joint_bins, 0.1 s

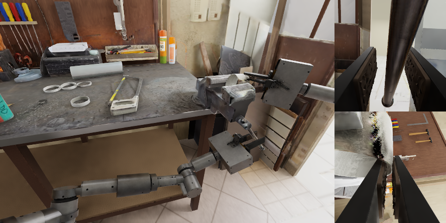R joints 36 47 -79 -92 99 -78 -51, 635 -293 150, 50 86 9, 4 -12 99, 5. L joints 26 122 -33 -41 -44 -31 -5, 526 -338 -51, 25 -92 29, -97 -25 4, 27. Torso joints 0. Base. Head 0 31. Camera 76 -2 342, 85 0 -53, 0 -100 0

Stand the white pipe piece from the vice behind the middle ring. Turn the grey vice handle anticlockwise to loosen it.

128 128 128 128 128 128 128 0 128 128 128 128 128 128 128 89 128 128 128 128 128 128
